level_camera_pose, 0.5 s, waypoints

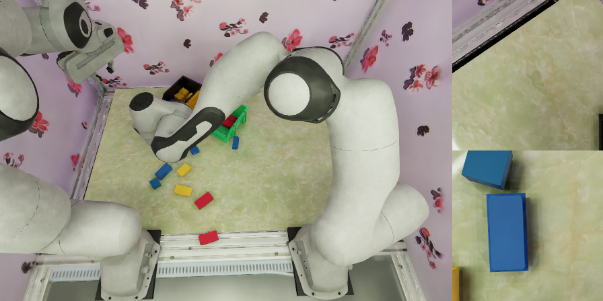R -228 763 438, 0 100 0, -78 0 63, 57. L -399 538 607, 0 100 -1, 54 1 84, 37. Camera 851, 0 86 51, 100 0 0
R443691360500600500422500563057 L400634402500600499554501584037

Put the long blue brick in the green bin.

R444691358500600500420501560057 L400634402500600499554501584038
